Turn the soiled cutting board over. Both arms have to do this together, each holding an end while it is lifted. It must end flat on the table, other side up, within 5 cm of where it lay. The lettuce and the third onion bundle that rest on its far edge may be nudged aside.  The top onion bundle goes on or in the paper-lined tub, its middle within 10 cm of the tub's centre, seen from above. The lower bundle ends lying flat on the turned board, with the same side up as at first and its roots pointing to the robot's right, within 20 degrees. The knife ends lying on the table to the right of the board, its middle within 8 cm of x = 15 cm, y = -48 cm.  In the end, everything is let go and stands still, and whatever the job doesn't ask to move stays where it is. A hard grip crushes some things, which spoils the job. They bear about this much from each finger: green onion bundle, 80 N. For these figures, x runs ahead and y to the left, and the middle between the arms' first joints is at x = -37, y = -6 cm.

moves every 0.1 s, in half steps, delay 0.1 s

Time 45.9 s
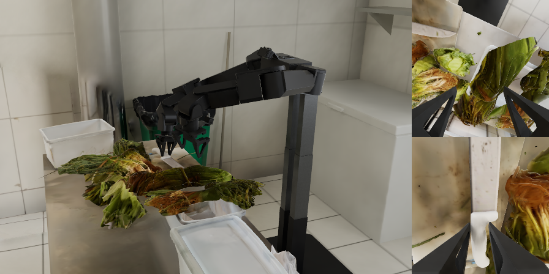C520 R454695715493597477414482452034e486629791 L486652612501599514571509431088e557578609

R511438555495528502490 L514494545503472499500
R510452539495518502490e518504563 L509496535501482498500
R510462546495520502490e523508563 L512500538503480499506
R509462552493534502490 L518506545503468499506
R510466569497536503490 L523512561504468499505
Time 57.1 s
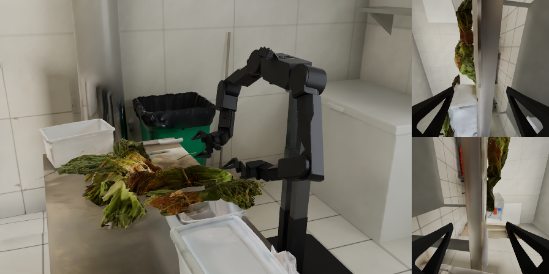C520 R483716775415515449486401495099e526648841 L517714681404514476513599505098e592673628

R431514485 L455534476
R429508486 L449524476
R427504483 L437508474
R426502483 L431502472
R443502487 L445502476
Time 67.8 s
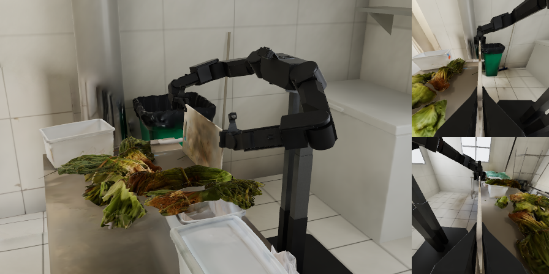C520 R478657762536516408408493462007e511614844 L516656670462515591593507537007e594616594

R481492493495500496494 L482500492
R487490495e490488492 L486500493
R492492497e494486498 L489498496
R496492501 L491498497
R496492501 L492498497
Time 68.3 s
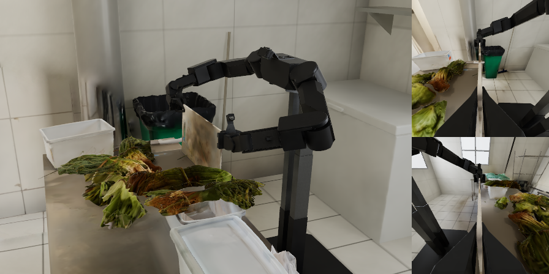C520 R476657761537513408408496462007e508614842 L514656670462512592593505537007e592617594

R496492501 L492498497
R496492501 L492498499
R496492501 L494498500
R496492499 L494498500
R498492499 L494498498
R498494499 L494498498
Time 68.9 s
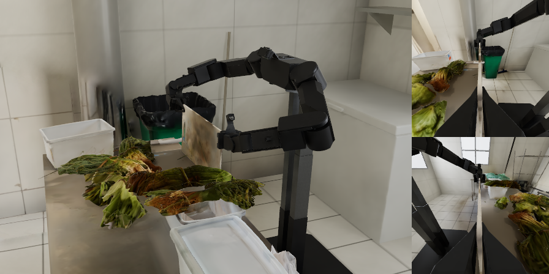C520 R476657761537513408408496462007e508614842 L514656670462512592593505537007e592617594

R499494497 L494498500
R499496497 L496498501
R500496500
hold
hold
R500498500498500499514 L498500499501500498514
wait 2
R502510501504500501492 L503494503502502501492
R502508501502500501491 L503494503502502501490
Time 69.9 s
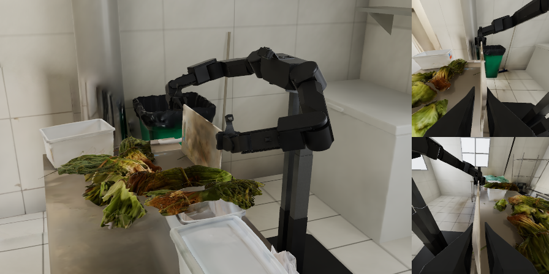C520 R475655761537511408408495462017e508614842 L513657669461513591592505538017e591618594

R504506501501500498495 L501496503502500501494
R502506501 L501496503
L503496503
hold
R500514500 L500512500
R500528500 L500526500
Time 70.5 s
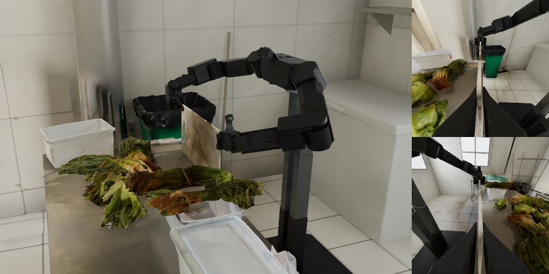C520 R475656761537511408408494462010e508614841 L513656669461512591592505538009e591619595

R500554500 L500552500
R499568497 L498574499
R501576492 L497584497
R502578494 L499584497
R501580496 L499586496
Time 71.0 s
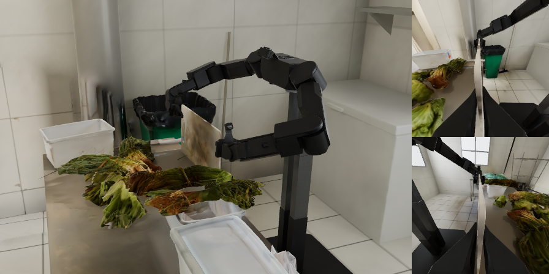C520 R474668761536511408408492463010e506619838 L512668669462511592593506537009e588624596

R501580496 L501588496
R501580496 L501588496498500495500
R501580496 L501586496
R501580496 L499586496498498495500e491550520
R501582496 L504588495498498495500e493550521
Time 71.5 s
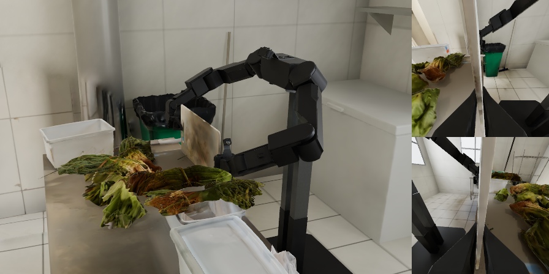C520 R473683760536511407408493463010e503626832 L511683669463511592593507536009e584631599

R501576496 L503580497499496496500
R501566498 L498566493
R503554499 L500556494
R504538501 L502542494
R506534500 L506538496498498495500
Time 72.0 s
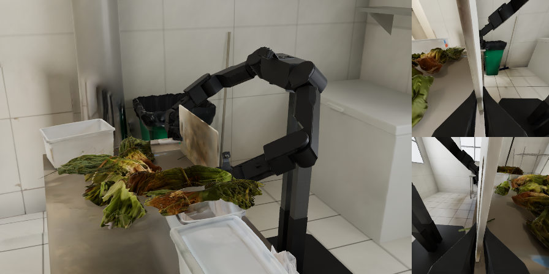C520 R472696760536511407407493463010e501633825 L510695669462511592593506537009e581639603

R507534498 L509538499
R508536496 L509542499
R510538497 L511544500496500494500
R511536500 L513542500496500494500
R509532499 L513540500
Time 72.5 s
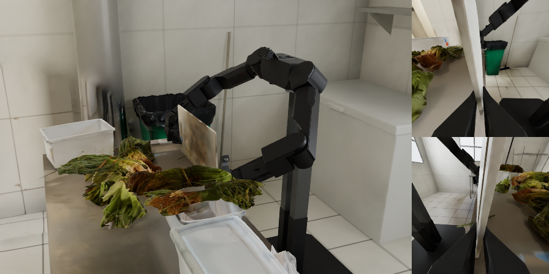C520 R472700760536511407407493463010e500636822 L509699668461511592592506538009e579641605

R507528498 L513538500
R508524496 L510532501
R508518496 L510526501
R508514496 L512524502
R508512496 L512524502
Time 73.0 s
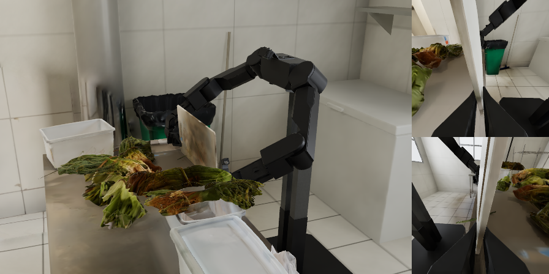C520 R471703760536511407407494464010e500637820 L509702668461510592592506538010e578642606

R510512497 L512524502
R510512497 L512520502
R508510496 L508510501
R503506499
hold
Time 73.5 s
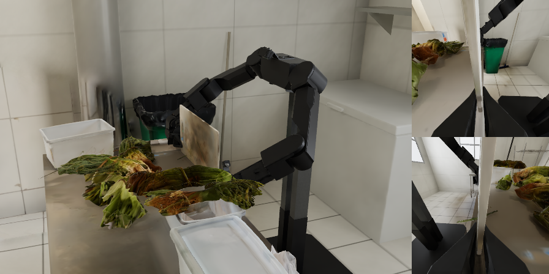C520 R473705760537512408407495463010e500638819 L511705669462512592592504538010e578643606

hold
hold
hold
R500500500500500500490 L500498500500500500490
R500500500500500500490 L500498500500500500490
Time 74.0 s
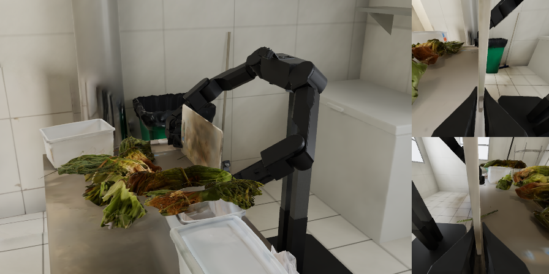C520 R473705760537512408407495463007e500638819 L511705668461512591592505538007e579643606

R500498500499500502494 L498498499499500502494
R500500500499500502494 L500498500500500500493
R500498500500500500494 L500498500500502500493
R509480503 L508478503
R519460507 L519460507502500501493
R538426513498498495494 L538426513508500496494
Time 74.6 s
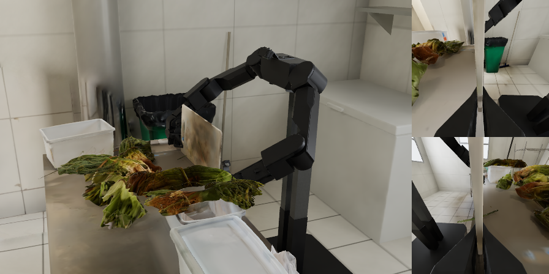C520 R475704760537514408407496462007e501636823 L512704669462515591592504538007e581641605

R544396520495500490494 L550400522512502496493
R549386523492500487494 L551386524517504493493
R549382523489502482494 L550384522522502491493
R550400522490504475494 L540396518529502489493
R548410521487508470494 L535406516534504488493
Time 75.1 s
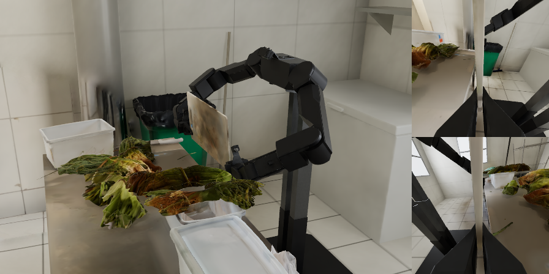C520 R488684764538506407408514464007e509627838 L525685673464508593592486537007e591634599

R538428519486510468494 L521426512534502487493
R534438518485510469494 L519436511535500485493e518500498
R523454514485512469494 L514454509535496485493e516510501
R519464511483512469494 L511462506539492486493
R510478508481514468494 L502470505540490489493
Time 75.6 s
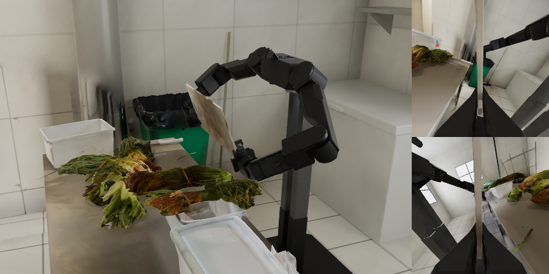C520 R497674768527486405413538470007e515624845 L530674675462488592587462532007e596633598

R502480507479514469494 L499480504537486490493
R497488508478516471494 L497490503537484490494
R495492507478518473494 L497494503539482492493
R495496502476518472494 L493496502539480492494
R493496502475520474494 L493496502536480494493
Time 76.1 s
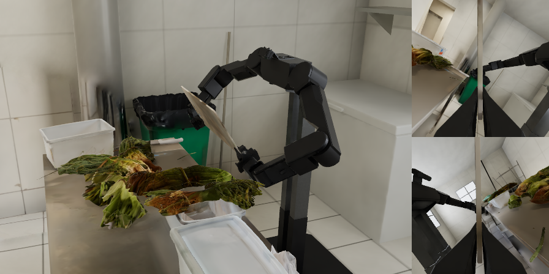C520 R498672769510466406420553472007e517627845 L532673676450468581580447528007e598639600

R492496499475522474494 L489490500537478496494
R491494501477522475494 L487490500537476496493
R492496504479522476494 L485490499536474494494
R492498504479522474494 L487490500534476493493
R492500504482522473494e525528507 L489488500535476491493
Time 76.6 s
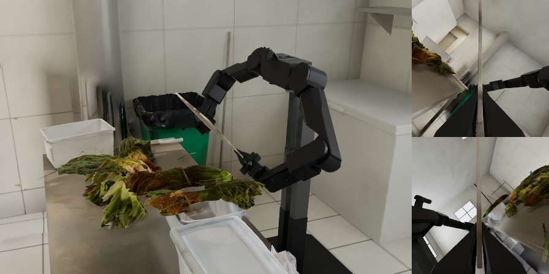C520 R497674771480451416431568477007e519634845 L531675677432452556569431525007e600650606

R493500502484522473494e527526507 L487490500533474490493e521538524
R487502506484526473494 L488496504532476488493e520540528
R484506503486524474494 L486502504532474486493
R486518504488522473494 L482508502530474487493
R486528504492522470494 L482516504529474485493
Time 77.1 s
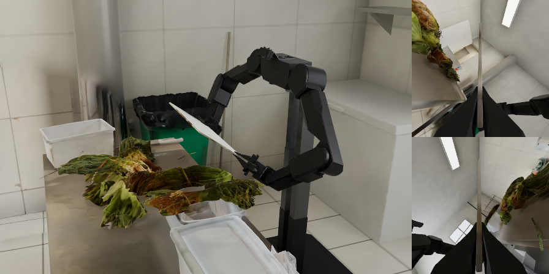C520 R494679773450452428446583483007e523640845 L529680677416454528552417520007e604659612

R486534504493522470494e515526495 L482526504525474483493
R486538504493522470494e517528495 L481530506525474483493
R482538504495526473494 L478534507524474481493
R480538502497524473494 L478538507522474480493
R483540500498522474494 L480542504519474481493
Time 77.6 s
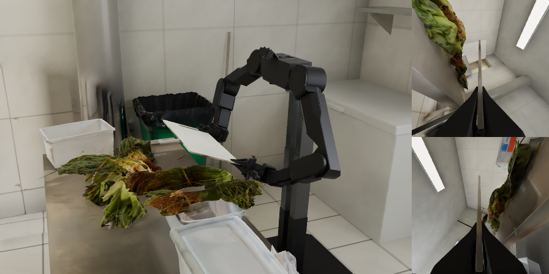C520 R491692776424470443469595491007e525646842 L525691679405470500530405512007e605669621

R482544498498524474494 L480546504517472481493
R480550497500522477494 L478552503515472480493e509542552
R479552495500522477494 L477554500515474480493e509540554
R484528492500512487494 L481530500510484489493
R483522488501508492494e501514490 L480524497505486491493
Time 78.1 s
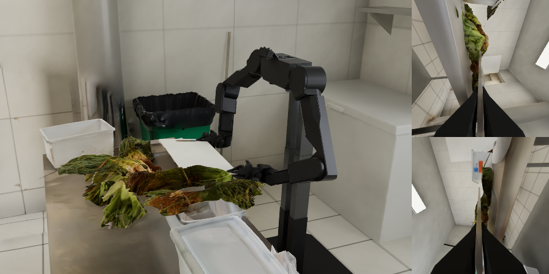C520 R488705778410489459490599497007e525650838 L523705680403489480510401504007e606676630

R476524490502510488494e500514489 L475528491506484489493
R476528490500514487494 L474530495508484488493
R487512489498508493494 L480514497504490495493
R484504486 L477504492503492499493
R476498485 L470498489502494501493
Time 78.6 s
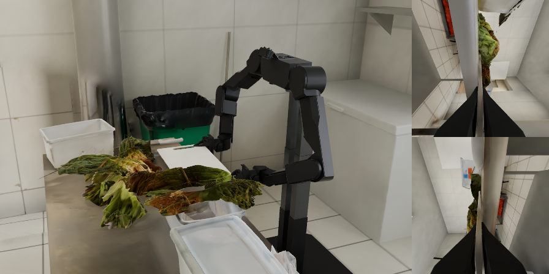C520 R485712778406500466500600500007e524653836 L521712679404499471500400501007e605679635

R469494485497502501494 L465494490
R472492484 L466494488499496502493
R476492485 L468496489
R477496486 L470496489500496500493
R476496485 L468498489
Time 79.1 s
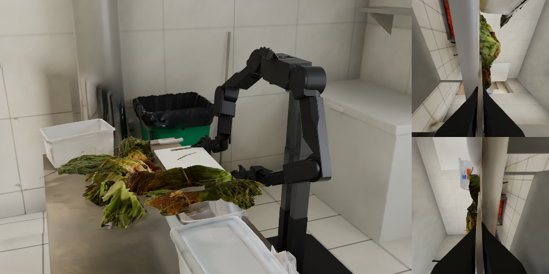C520 R481713776406500467500600500007e523654834 L517713678405500469500400500007e604680636

R479496486497500501494 L470498489
R487494489 L475498491e495504509
R491494488 L482498492e497504508
R495494490 L487500494
R495494490 L492498493
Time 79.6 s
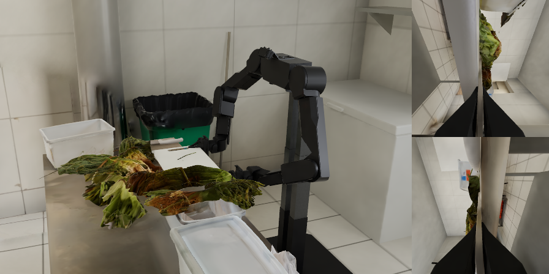C520 R478713776405501469501600500007e522654833 L514713678405500470500400500007e602680636

R496494488 L492498493
R498494489 L492498493
R497496490 L491498495
R498498493 L495498496
R499498496 L497498497
R501498496
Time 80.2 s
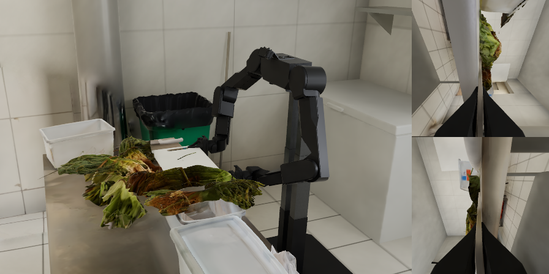C520 R477713775405500468500600500007e522654832 L513713677405500469500400500007e602681637

R501498496
R501502496500500500524 L500504500500500500523
R503506497500500500524 L500508500500500500523
R503516499500502500540 L502518501500500500540
R499526510501502498533 L504526499501500498534
R497532516503502499540 L503530499499500497540
R497534522504506499531 L501530498498500499531
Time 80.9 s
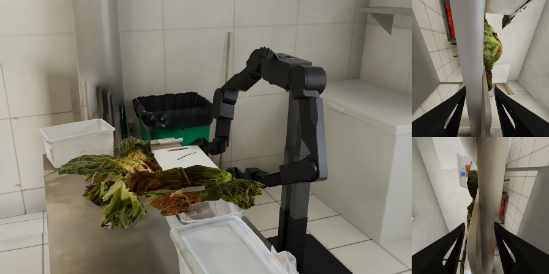C520 R478714772406499465500600497061e521656830 L513715677406500467500400500059e601681638

R490522516504506499517 L495522496499502497518
R485516512505504498505 L489512494499502497506
R475508510 L477502488
R464506506e503504499 L463500485
R459502503502506501500e503506497 L457494483
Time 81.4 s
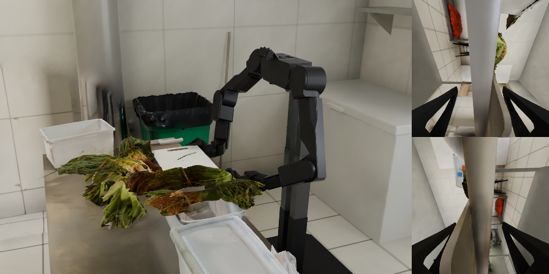C520 R475718770407501464501600500085e521658828 L509719676405502467498400499084e600682640

R461498508499510502500 L465496486
R472502507502506501500 L471498486e490500503
R476502513502506501500 L481498489e495502502
R477498517497510501500 L486500491
R483504517500508500500 L488502492
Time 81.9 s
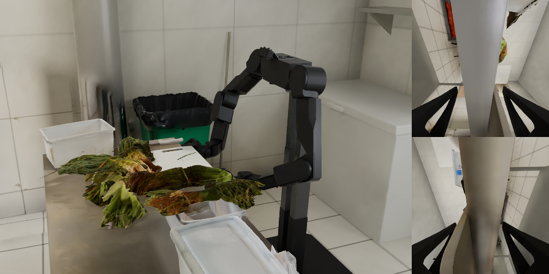C520 R469717768407499464500600499085e523660828 L504718674406501467500400499084e597682641

R481506517500508500500 L482502490
R480508514503506499500 L479500488
R481506517501508498500 L479498486
R485506518501508498500 L483498488
R491506520501510498500 L487498489
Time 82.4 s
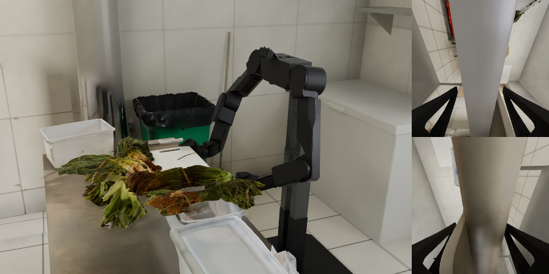C520 R466717767407499464499600499085e526662829 L502719673405501468499400498085e595682641

R495506521503508499500 L491498490
R496506518 L492498493
R496506518 L493498491
R498506518 L493498491
R499504516 L494498494
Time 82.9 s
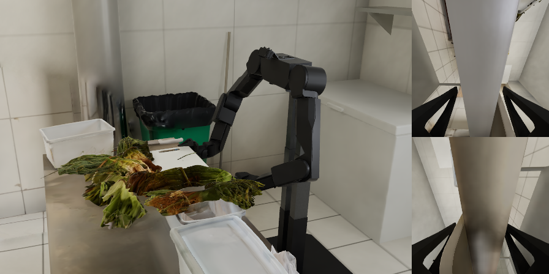C520 R465717767406499466500600499085e527662829 L501719673405501468499400499085e595682641

R500504513 L494498494
R499502510 L496498494
R499500508 L499500496
R498500506
hold
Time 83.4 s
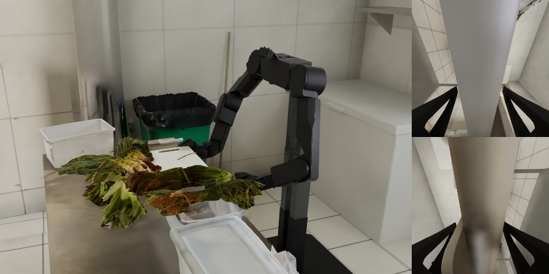C520 R465718768406500467500600499085e528663829 L500718672405501467499400499085e594682641

hold
R511500506 L513500505
R524500510 L528500510
R546500514 L554500521
R556496522e548500534 L577500529
R562494522e553500537 L594506541
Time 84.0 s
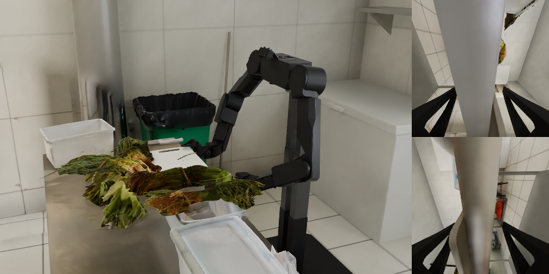C520 R472719771405500468500600501085e532663832 L505717672406499465501400501085e598681639

R561494525 L594506546503504497500
R554484517 L579476536500508494500e572494487
R547476518 L566452523496512488500e571478466
R532478511 L550446513500510494500
R525452507e519470536 L529418497496510492500
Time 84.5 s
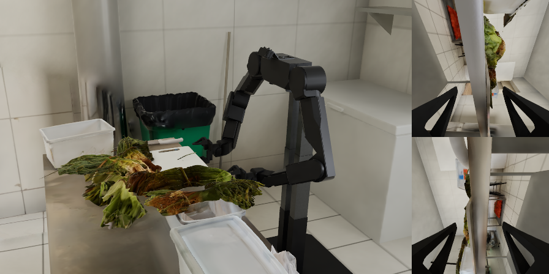C520 R484718776405501468501600501085e540661839 L519715677405505470493400506085e609679635

R522418503e515452550 L519398494491514484500
R519392507495498502500 L516368484493520485500
R513386498495496502500 L507360481489522483500e517430421
R510410491495496502500 L498366482489520488500e511438438
R512436489495494502500 L499382485494516492500
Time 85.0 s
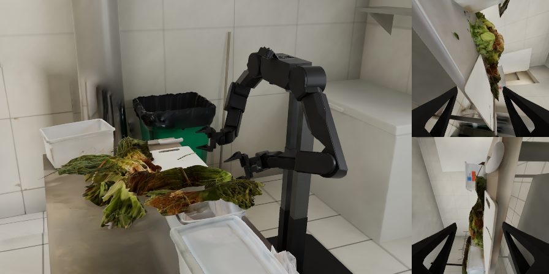C520 R488699779405501469501600501085e541650849 L522693670405524481472407522085e613665618

R511458493 L499408485492514493500
R507474498 L495410477490514492500
R501484496 L495416477488518485500e502454465
R501492496 L493420478487514494500e510470478
R501492496 L493422478492512493500
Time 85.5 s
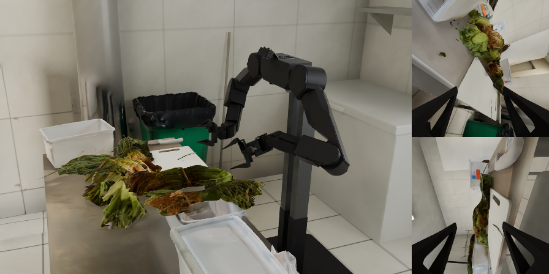C520 R490695778405501468501600500085e541646851 L520679663408537488462415536085e611654609

R501492496 L493430477489518483500
R501492496 L488422466484512497500e513504505
R501494498 L491426476490510499500
R500496500 L498440487489518483500
L488434479489510494500e471510505
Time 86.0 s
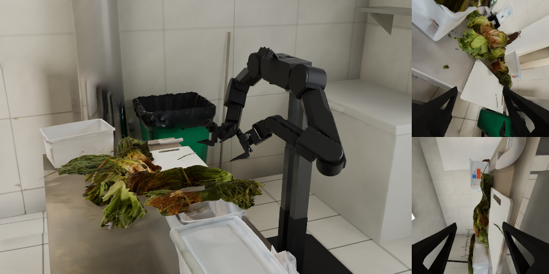C520 R490694778405500467500600500085e541646851 L519668654417556495450431552085e610650606

L478424479489512500500
L490446473484518484500
L486446468484512492500e464446470
L484460461482510490500
L489480464485516476500
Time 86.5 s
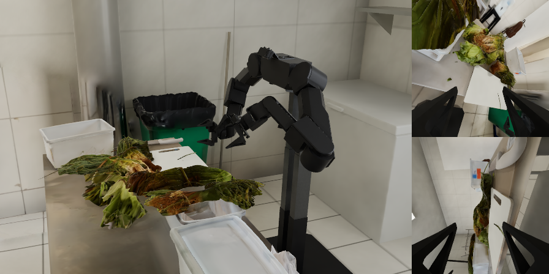C520 R490694778406500467500600500085e541646851 L514653648420560500453438563085e601642601

L485472452483506488500
L482482443484504486500
L482500460485516476500e485422482
L468476423475510481500e488402481
L471492433483510475500
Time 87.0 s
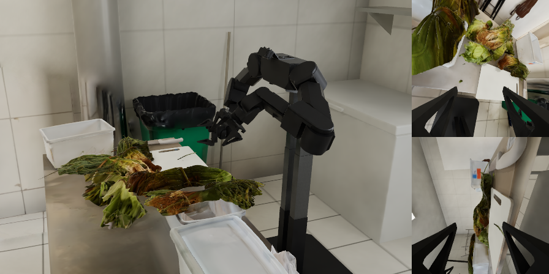C520 R490694778406500467500600500085e541646851 L509646638431572501453455576085e596620594

L469506432481510474500
L464502422482506479500
L465514424483508477500
L463516424484508480500
L462516425484506480500
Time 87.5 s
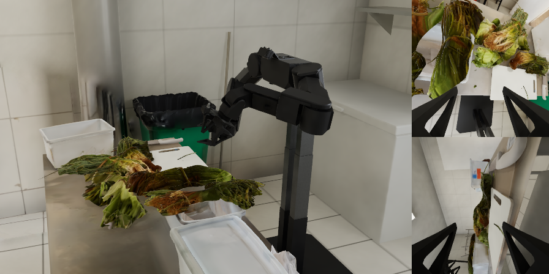C520 R490694778406500467500600500085e541646851 L500644623445584498458474587085e592602593

L460514431484508480500
L460512444487510483500
L465512448488506485500e466498507
L475514455489504488500e470502507
L484516480496502492500
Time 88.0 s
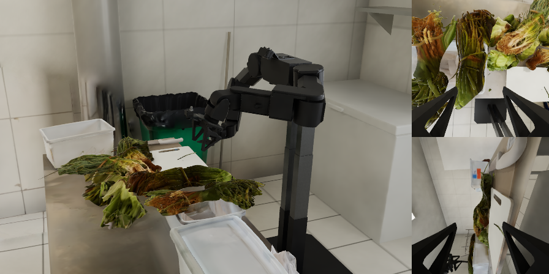C520 R490694778406500467500600500085e541646851 L491644608458590492463491592085e585596594

L488514485494502492500
L486510485492506493500
L484510484494506494500
L488512485494504494500
L492512487494502494500
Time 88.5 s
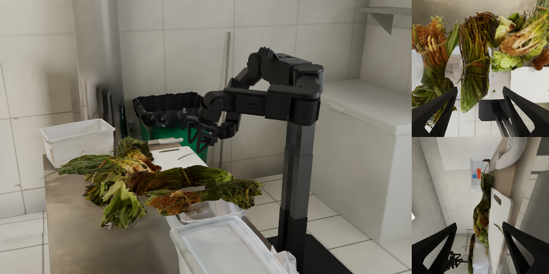C520 R490694778406500467500600500085e541646851 L488645604461592491465495593085e582595595

L491512490496504494500
L491512490496504494500
L491512488494502494500
L493510495495504496500
L495510502
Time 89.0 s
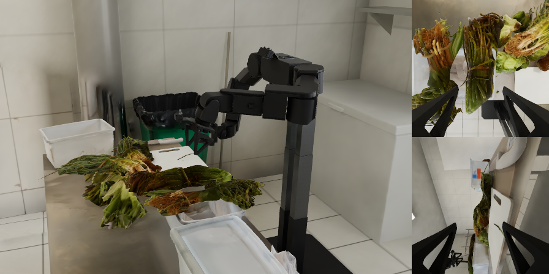C520 R490694778406500467500600500085e541646851 L486645601464593489466498594085e580594596

L501510503
L501512504
L501510504
L501512504
L501510504
L500508506
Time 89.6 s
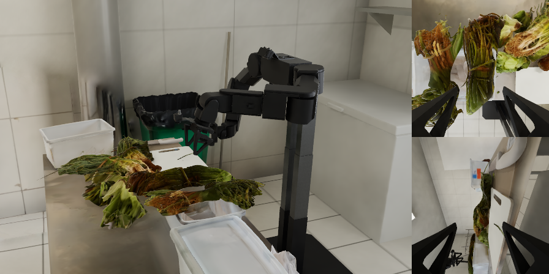C520 R490694778406500467500600500085e541646851 L486645600464593488467499594085e579594596

L501508504
L501506504
L501504503
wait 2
L496514499
L492526497
L488548498
L486562491
L486566487
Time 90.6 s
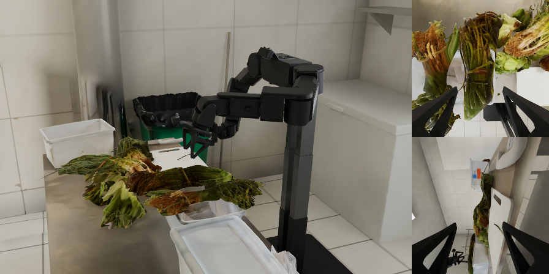C520 R490694778406500467500600500085e541646851 L483652601464592489469499595085e576597597

L484564486
L492540487
L494538487
L490536486
L491544488
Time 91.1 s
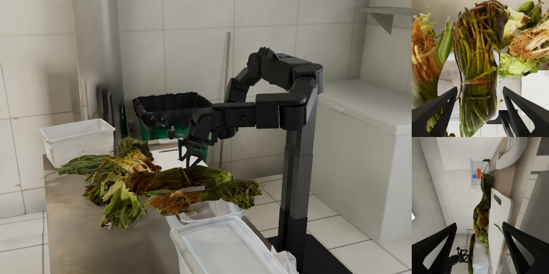C520 R490694778406500467500600500085e541646851 L479661600464593488468500595085e572601598

L496532492
L499524491
L498522489
L498526493
L498524493
